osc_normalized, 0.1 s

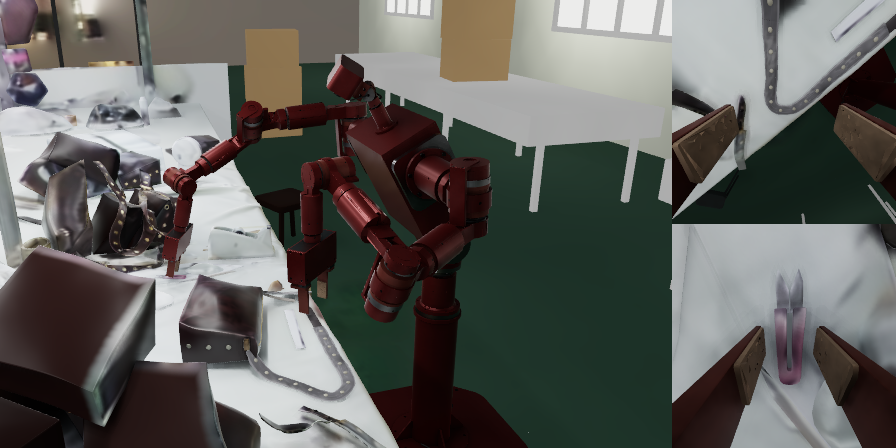R 759 -328 29, 23 -10 -97, -39 -92 0, 35. L 489 355 214, 0 0 -100, -70 -71 0, 74. Base. Head -22 60. Camera 822 1575 853, -28 -90 -34, -95 30 0

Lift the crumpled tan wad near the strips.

[-0.080, 0.046, 0.071, -0.003, 0.027, 0.063, -1.00, 0.000, 0.000, 0.000, 0.000, 0.000, 0.000, -1.00, 0.000, 0.000, 0.000, 0.000, 0.000]
